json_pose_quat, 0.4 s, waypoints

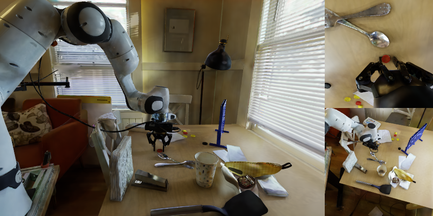R 576 232 11, -1 2 -100, -86 50 2, 46. Camera 271 -513 428, 39 90 -22, 92 -39 2
{"arm": {"position": [0.576, 0.232, 0.011], "rotation": [0.003, -0.499, 0.867, 0.012], "gripper": 0.046}}

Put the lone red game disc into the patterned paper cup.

{"arm": {"position": [0.577, 0.227, 0.012], "rotation": [0.002, -0.499, 0.867, 0.001], "gripper": 0.047}}
